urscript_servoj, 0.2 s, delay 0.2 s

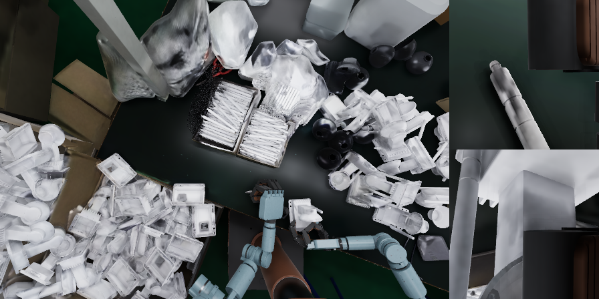R joints 99 -91 59 83 80 -68 28, 268 -78 41, 86 9 -51, -1 -98 -19, 69, tips -73 -65 114, -93 -149 119, -65 -153 116, -14 -81 61, 5 -92 53. L joints -88 -106 -56 40 -33 58 -105, 402 99 20, 17 51 -85, 94 18 29, 26, tips -74 81 102, -72 116 108, -49 126 108, -12 82 61, 8 92 54. Camera 499 264 1082, 7 0 -100, 1 -100 0
servoj([1.7346, -1.5881, 1.0368, 1.4430, 1.3966, -1.1799, 0.4899]) # right
rq_move(134) # right
set_thumb([-0.073, -0.065, 0.114]) # right
set_index([-0.093, -0.149, 0.119]) # right
set_middle([-0.065, -0.153, 0.116]) # right
set_ring([-0.014, -0.081, 0.061]) # right
set_little([0.005, -0.092, 0.053]) # right
servoj([-1.5428, -1.8582, -0.9757, 0.6995, -0.5755, 1.0129, -1.8294]) # left
rq_move(209) # left
set_thumb([-0.074, 0.081, 0.102]) # left
set_index([-0.072, 0.116, 0.108]) # left
set_middle([-0.049, 0.126, 0.108]) # left
set_ring([-0.012, 0.082, 0.061]) # left
set_little([0.008, 0.092, 0.054]) # left

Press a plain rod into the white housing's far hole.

rq_move(138) # right
set_index([-0.093, -0.150, 0.119]) # right
set_ring([-0.014, -0.081, 0.062]) # right
servoj([-1.5638, -1.8607, -0.9803, 0.6469, -0.5594, 1.0377, -1.8608]) # left
rq_move(214) # left
set_thumb([-0.074, 0.082, 0.102]) # left
set_index([-0.072, 0.115, 0.108]) # left
set_middle([-0.049, 0.124, 0.107]) # left
